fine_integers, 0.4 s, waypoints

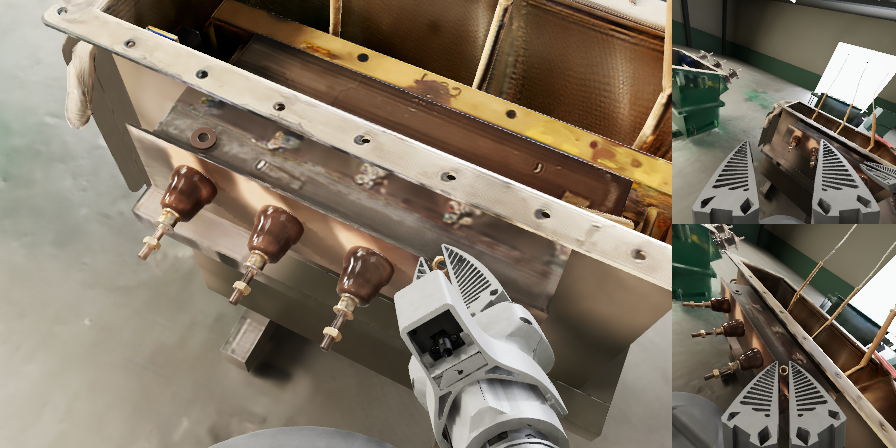R 525 -107 846, 81 14 -57, 44 -79 43, 15. L 353 263 976, 93 0 -37, 13 -94 32, 119. Camera 246 -39 1433, 47 5 -88, 10 -100 0
52477,-10728,84593,24692,9381,13471,1513,35304,26251,97559,24166,4350,16314,11924

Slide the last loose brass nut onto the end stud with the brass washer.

47838,-10908,84189,20346,14198,12421,1063,35304,26252,97559,24166,4350,16314,11923
